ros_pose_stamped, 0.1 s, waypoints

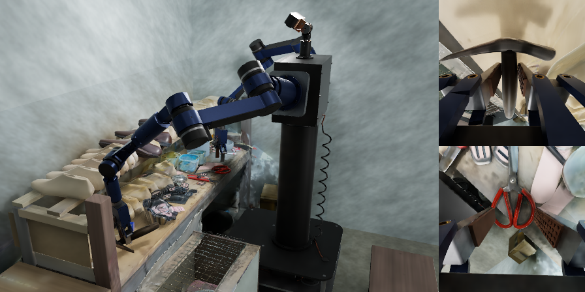R 437 -278 76, 4 3 -100, 72 -69 1, 58. L 469 592 67, 4 -23 -97, 91 -38 13, 26. Camera -350 1651 911, 36 -87 -34, -93 -38 0
right_pose: {position: {x: 0.4373, y: -0.2783, z: 0.0759}, orientation: {x: -0.919, y: -0.394, z: -0.023, w: 0.006}}
right_gripper: {position: 0.0581}
left_pose: {position: {x: 0.4690, y: 0.5919, z: 0.0671}, orientation: {x: 0.830, y: 0.545, z: -0.045, w: 0.109}}
left_gripper: {position: 0.0263}

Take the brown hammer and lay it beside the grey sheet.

right_pose: {position: {x: 0.4365, y: -0.2783, z: 0.0754}, orientation: {x: -0.919, y: -0.394, z: -0.025, w: 0.005}}
right_gripper: {position: 0.0604}
left_pose: {position: {x: 0.4736, y: 0.5944, z: 0.0456}, orientation: {x: 0.835, y: 0.539, z: -0.054, w: 0.102}}
left_gripper: {position: 0.0000}
